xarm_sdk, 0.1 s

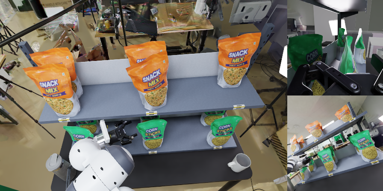R 489 117 283, 44 -90 5, -90 -44 0, 88. Camera -7 -1 1182, 64 6 -77, 4 -100 -5
arm.set_servo_cartesian([489.3, 116.7, 283.5, -4.0, -87.1, 120.0])
arm.set_gripper_position(850)

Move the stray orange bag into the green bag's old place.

arm.set_servo_cartesian([444.8, 131.1, 298.6, 5.2, -87.7, 110.1])
